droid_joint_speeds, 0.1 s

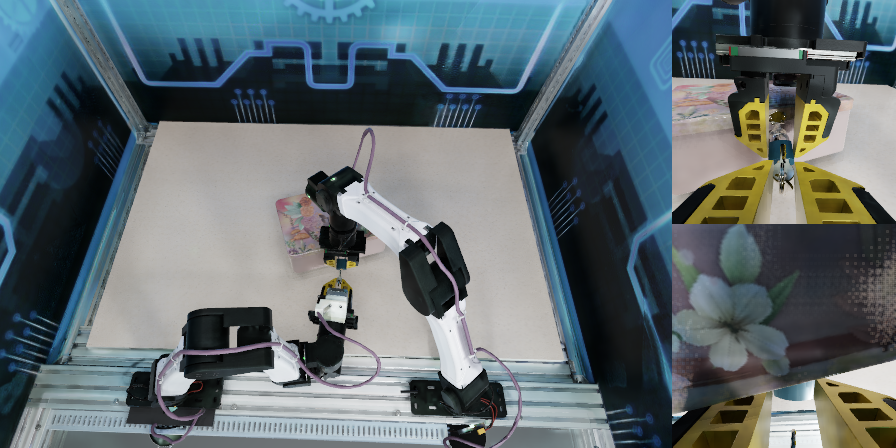R joints 39 124 106 -82 -8 42, 276 -48 87, -23 0 -97, -5 -100 1, 24. L joints -81 122 41 79 -76 -6, 216 -43 110, 99 -11 -2, -10 -99 7, 12. Camera -121 -44 965, 50 1 -87, 3 -100 0

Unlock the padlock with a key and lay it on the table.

[0.00, 0.00, 0.00, 0.00, 0.00, 0.00, 0.86, -0.02, 0.06, 0.04, 0.02, -0.02, 0.03, 1.00]
